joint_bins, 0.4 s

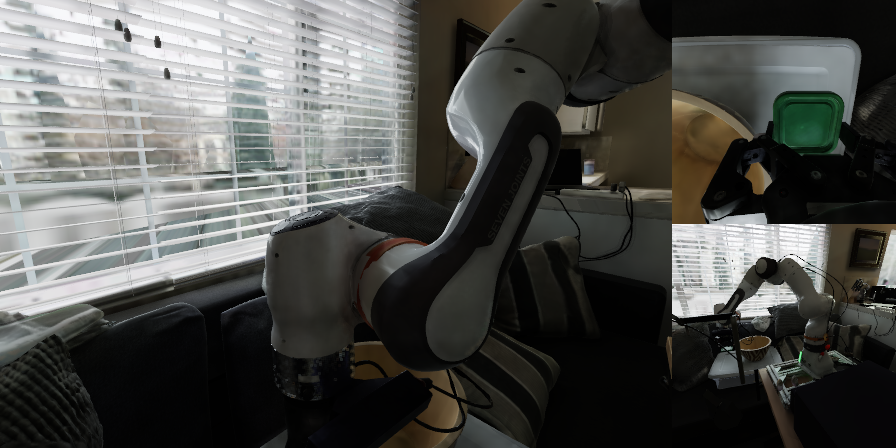R joints 29 48 19 -99 -21 142 66, 442 479 -26, -4 1 -100, 13 99 0, 82. Camera 217 695 376, 66 -72 -20, -74 -67 -2

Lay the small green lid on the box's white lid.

133 149 122 140 124 138 130 124
